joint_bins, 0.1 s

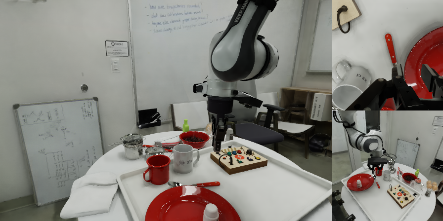R joints 6 27 4 -132 1 158 -46, 515 95 175, 0 4 -100, -81 59 2, 34. Camera 128 485 429, 85 -46 -24, -48 -88 -2

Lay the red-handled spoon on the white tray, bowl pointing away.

126 134 129 131 126 131 122 99
